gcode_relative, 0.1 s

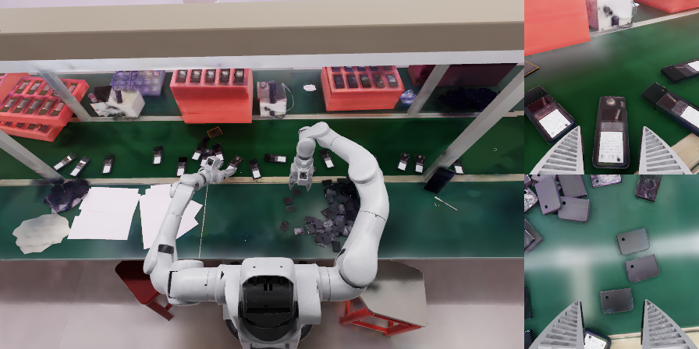R 511 -156 60, -12 1 -99, 10 100 -1, 73. L 644 206 46, 66 -39 -64, -50 -87 1, 72. Camera -114 -4 1269, 50 2 -86, 0 -100 -3

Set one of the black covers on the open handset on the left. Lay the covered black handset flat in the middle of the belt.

T1 G91 G1 X0.3 Y0.8 Z0.2 A0.0 B-0.3 C0.7 S72.6
T2 G91 G1 X0.0 Y0.0 Z0.0 A0.0 B0.0 C0.0 S71.8
